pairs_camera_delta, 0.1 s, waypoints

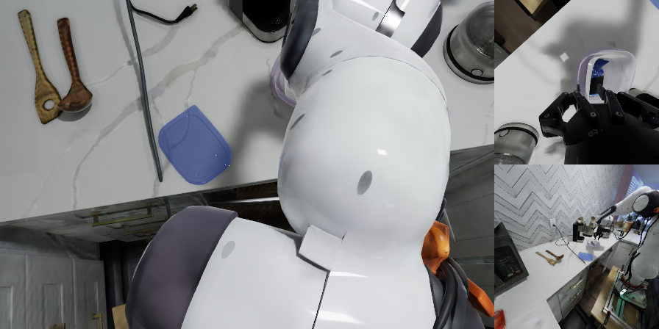R 192 -184 764, -10 22 97, -89 -45 1, 45. Camera 763, 0 -27 -96

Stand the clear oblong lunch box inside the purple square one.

position x=+0 y=-5 z=-57 rotation rx=-0.4 ry=+0.3 rz=+0.6 grip=-1
